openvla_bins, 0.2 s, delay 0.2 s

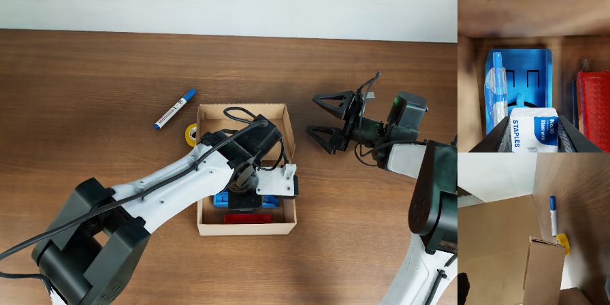R 190 -82 829, -90 -34 28, 3 59 81, 98. L 56 89 790, 29 37 88, 0 92 -38, 30. Camera 811, 2 -40 -91

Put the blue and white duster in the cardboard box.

128 128 128 128 128 128 255 128 128 128 128 128 128 0
